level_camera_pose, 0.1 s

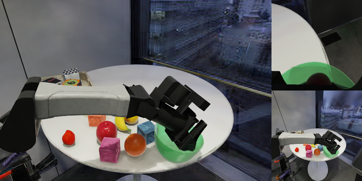R 162 409 406, 74 63 25, 31 0 -95, 49. Camera 455, 0 48 88, 100 0 0
R540602351574563525531500405049

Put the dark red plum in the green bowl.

R541603352574562525532500405036
